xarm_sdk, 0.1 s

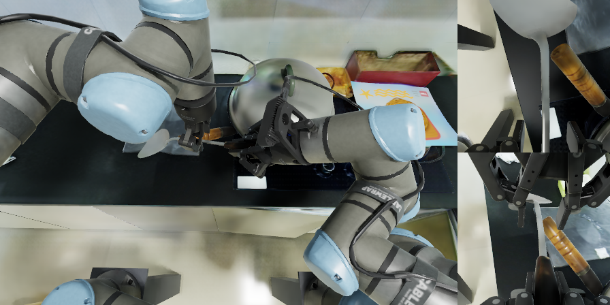R 329 -33 261, 28 70 -66, 96 -27 11, 22. L 350 48 267, 0 2 -100, 96 -27 0, 45. Camera 86 -20 727, 45 1 -90, 2 -100 0
right.set_servo_cartesian([328.9, -32.8, 261.2, 170.5, -48.3, 81.3])
right.set_gripper_position(211)
left.set_servo_cartesian([350.3, 47.9, 266.6, -179.8, -1.0, 74.5])
left.set_gripper_position(437)

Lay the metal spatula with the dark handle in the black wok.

right.set_gripper_position(1)
left.set_servo_cartesian([350.3, 47.2, 284.4, -179.9, -1.0, 74.5])
left.set_gripper_position(438)
